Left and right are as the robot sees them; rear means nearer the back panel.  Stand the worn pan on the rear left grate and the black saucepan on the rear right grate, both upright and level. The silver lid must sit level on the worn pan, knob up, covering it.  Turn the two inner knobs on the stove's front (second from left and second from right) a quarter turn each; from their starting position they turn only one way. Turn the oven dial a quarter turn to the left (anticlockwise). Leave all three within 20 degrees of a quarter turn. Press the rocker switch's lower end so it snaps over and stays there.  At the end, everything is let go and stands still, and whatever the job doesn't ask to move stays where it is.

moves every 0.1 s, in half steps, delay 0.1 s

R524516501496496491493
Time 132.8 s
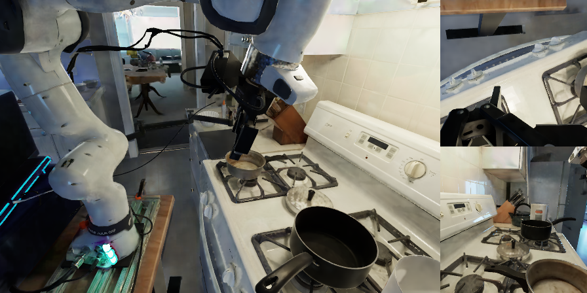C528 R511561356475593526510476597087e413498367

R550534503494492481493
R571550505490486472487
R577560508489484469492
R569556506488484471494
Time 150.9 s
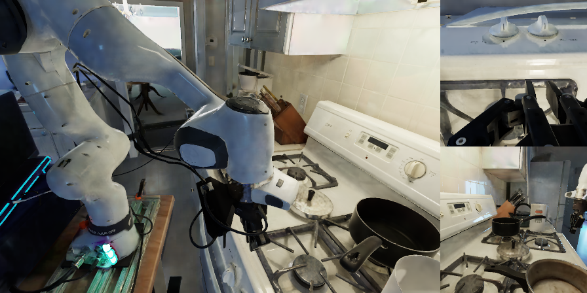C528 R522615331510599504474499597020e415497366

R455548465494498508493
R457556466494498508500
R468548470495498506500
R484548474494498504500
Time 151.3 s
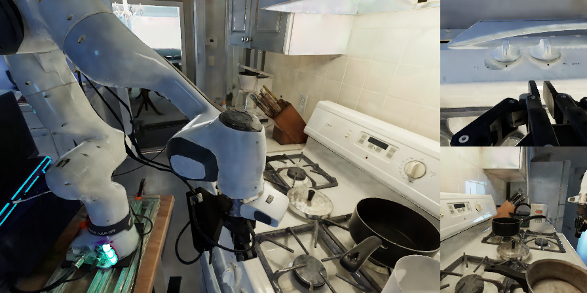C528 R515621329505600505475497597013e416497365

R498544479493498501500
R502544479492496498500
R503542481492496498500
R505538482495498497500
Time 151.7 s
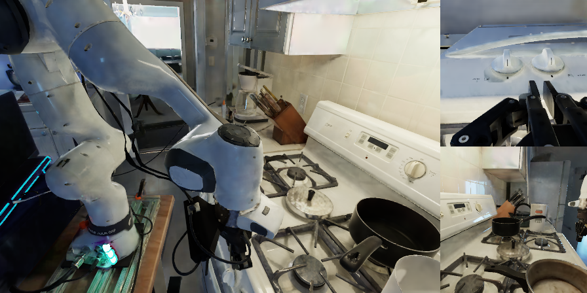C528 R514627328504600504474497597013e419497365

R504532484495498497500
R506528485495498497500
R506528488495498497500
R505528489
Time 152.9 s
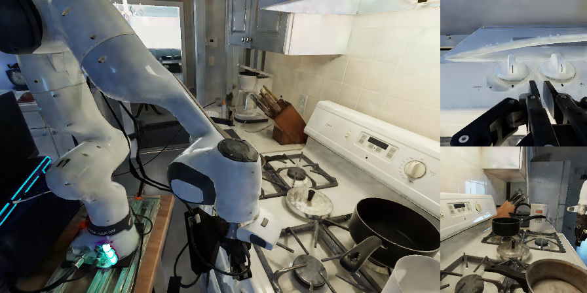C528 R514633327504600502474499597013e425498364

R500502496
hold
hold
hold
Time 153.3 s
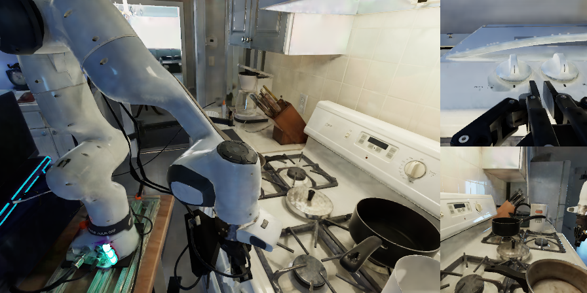C528 R515633326505600502474500596013e425498363

R492516503
R486534509
R480548512
R479554514
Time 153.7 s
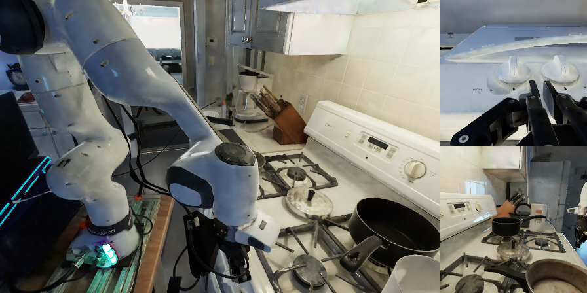C528 R513636327505600501473500596013e426498363

R482548513
R488540510
R494532508
R496526507
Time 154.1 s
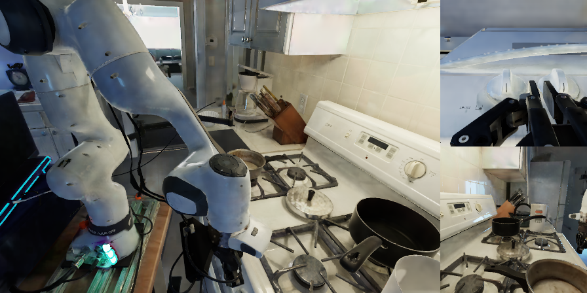C528 R510643328504600500472501596013e430498363

R499518506
R501518507
R501518507
R500520509
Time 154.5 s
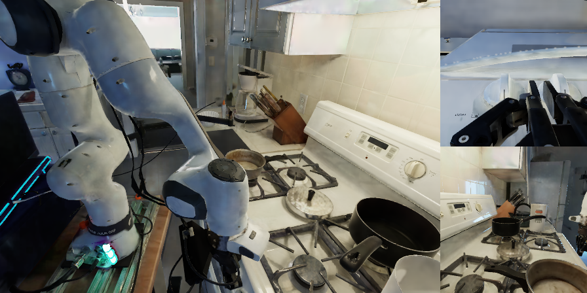C528 R510645329504600500472501596013e433498362

R500518509
R501514507
R502508505
R503504504
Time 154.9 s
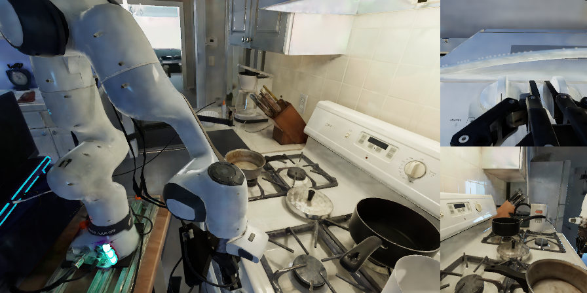C528 R510647329504600500472501596013e434499362

R503502504
R503502504
hold
hold
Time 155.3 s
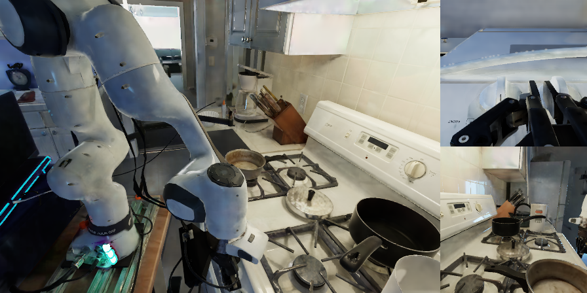C528 R510648330504600501473500596013e435499362

hold
hold
R499498506
R496498512
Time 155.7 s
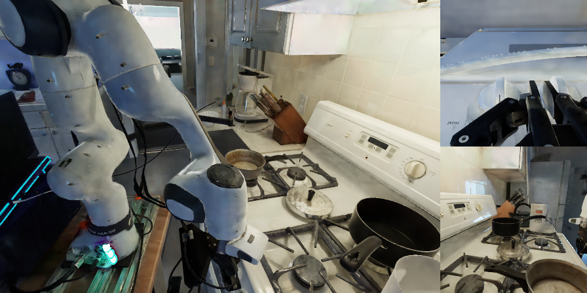C528 R510648330504600501473500596013e435499362

R495498513
R491498518
R490496520
R492494520
R490494524
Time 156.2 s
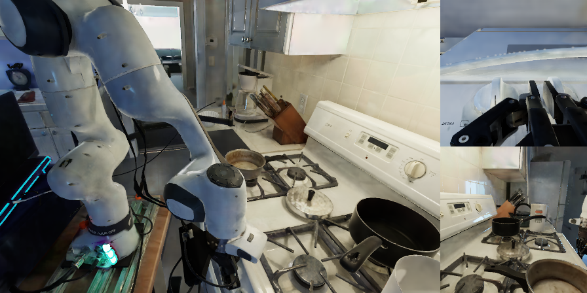C528 R510648331504600501473500596013e435499363

R489492530
R488492532
R487492534
R487492534
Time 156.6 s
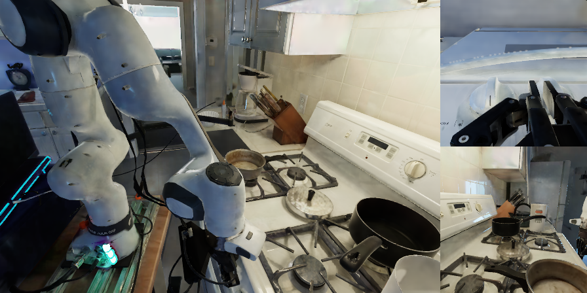C528 R509648333504600502472500596013e434499363

R488492532
R485494533
R484498535
R484502530
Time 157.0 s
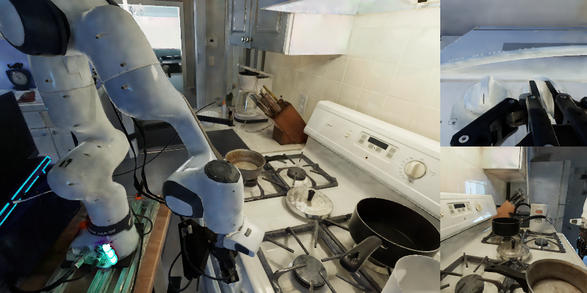C528 R509648335505600502472500596013e433499363

R484504526
R485506520
R486506513
R488508510
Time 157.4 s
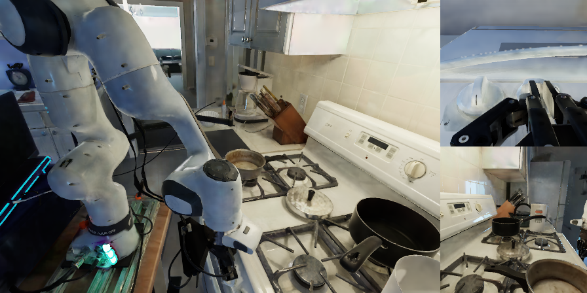C528 R509649336505600502472500596013e433498363

R489510508
R489512508
R487514507
R488516505
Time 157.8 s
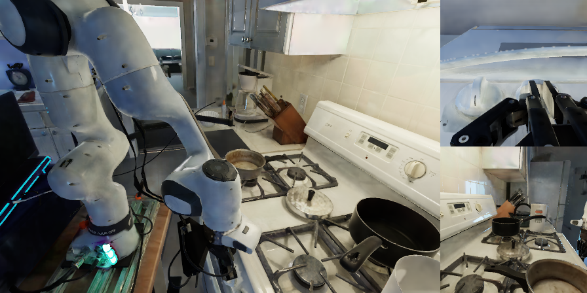C528 R508649336506600501472500596013e433498363

R488518505
R489518503
R489520503
R487522503
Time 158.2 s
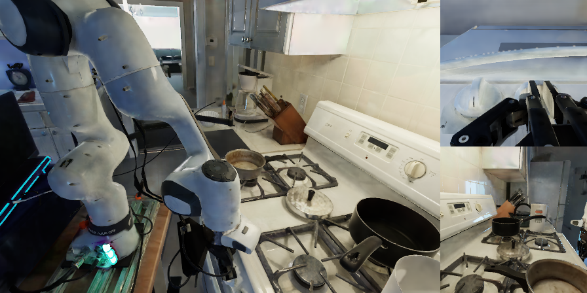C528 R508649336506600502472500596013e434499363

R500500500500500500500
hold
R500498500
hold
R503466504
R508434506
R502424535
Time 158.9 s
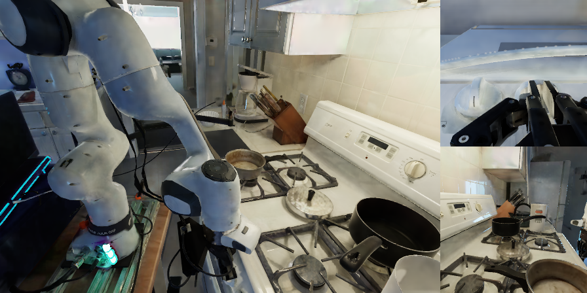C528 R509648337506600502472500596013e431498364

R494424560
R484436570
R470454581
R462468586
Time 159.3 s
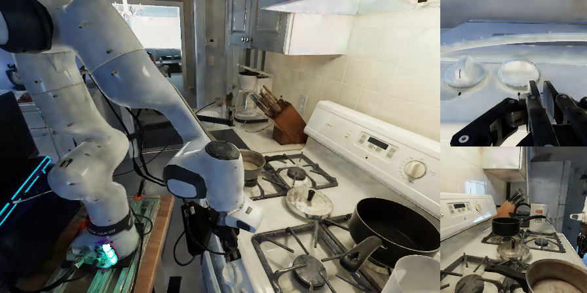C528 R511639346507600503471499596013e422497366

R461474585496504503500
R460476587496504503500
R461476588496504503500
R463476585496504503500
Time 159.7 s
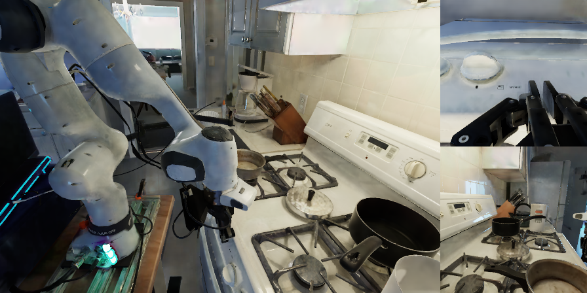C528 R507637361507600503470499595013e413498368

R462476586496506503500
R462476586497506501500
R465478581497506501500
R470482559499506502500
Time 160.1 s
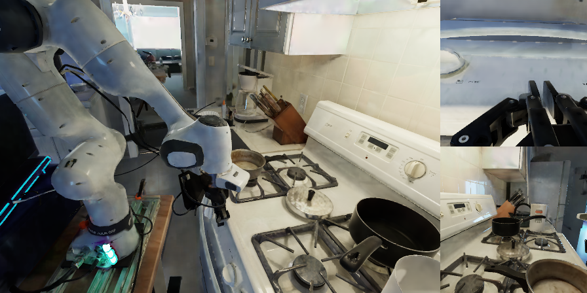C528 R504635375507600503470500595013e408498369

R472484546499508502500
R474486538498508504500
R475486536496508503500
R477486536496506503500
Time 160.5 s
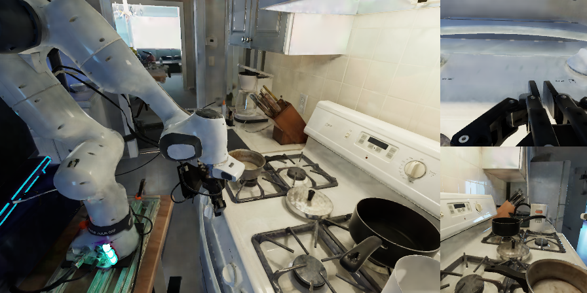C528 R503634380507600503470499595013e405499369

R478488529496506503500
R479488523499506502500
R479490519499506502500
R480490517498506504500
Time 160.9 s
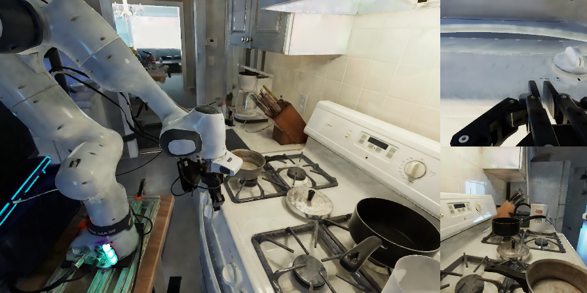C528 R502634385507600503470499595013e404499369

R480490517496506503500
R481490515496508503500
R484490510496508503500
R484492505496506503500
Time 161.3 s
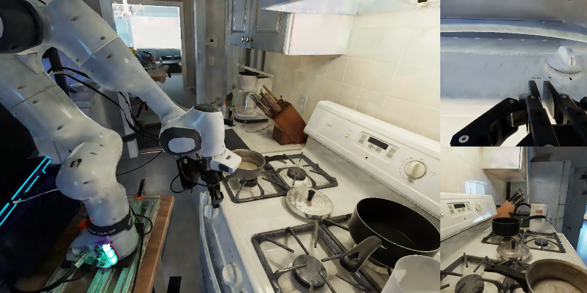C528 R501633387507600503470499595013e403499369

R484492501496506503500
R485492499496506503500
R485492499498506504500
R485492499498506504500
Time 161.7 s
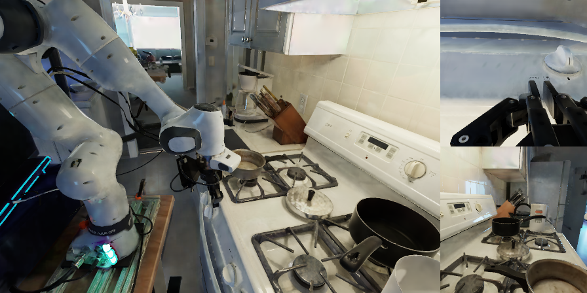C528 R501633388506600503470499596013e403499369

R489492499
R494494499
R496498498
R497500496
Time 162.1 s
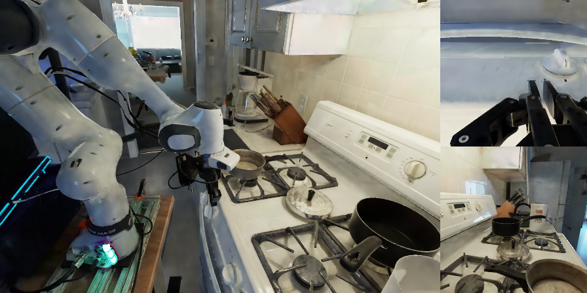C528 R499632388506600502472499596013e401500369

R499502497
R500502496
hold
hold
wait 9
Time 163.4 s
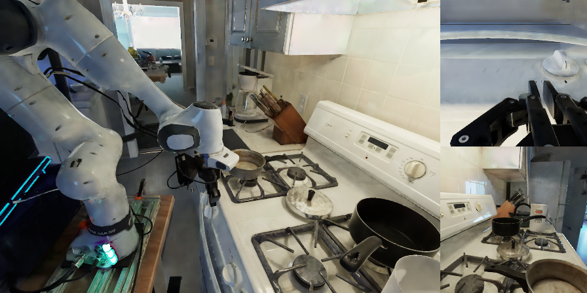C528 R499632387506600502473500596013e400500369

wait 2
R495520506
R486540511
R481554515
R478560520498500499500
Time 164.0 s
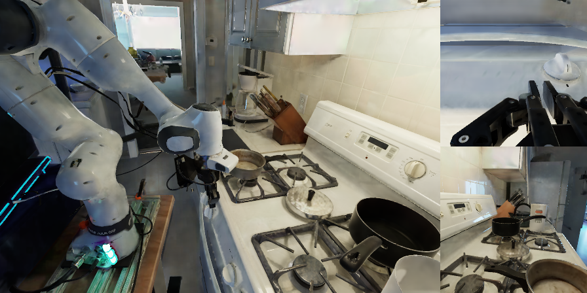C528 R497635387505600501472500596013e403499369

R481554524
R485546524
R491538522
R494532520
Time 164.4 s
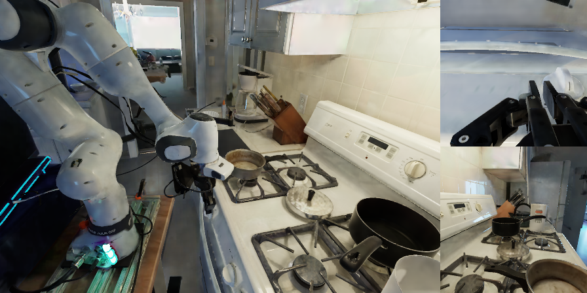C528 R495643388504600500471501596013e409498371

R497524519502504496500
R499522515502506496500e520500549
R501522512505504496500e518500552
R503522508
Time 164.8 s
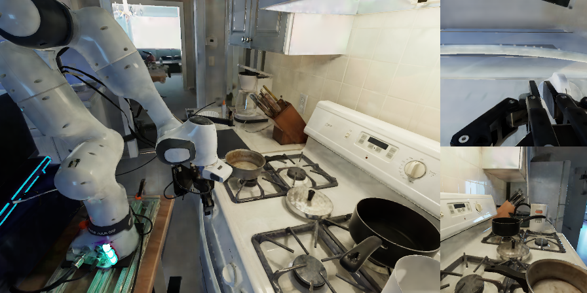C528 R494646391504600500473501596013e412498375

R503522504
R503516504
R503510504
R504506505
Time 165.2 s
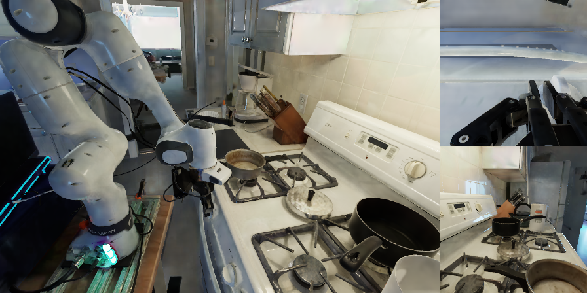C528 R493648391504600500473501596013e414498379

R504502505
R504502505
R504502505
R504502502
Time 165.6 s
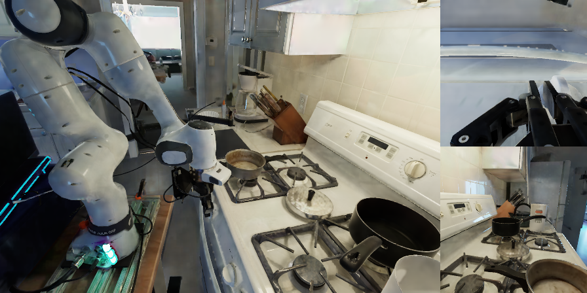C528 R494648391505600501473500596013e415498380

hold
hold
hold
hold
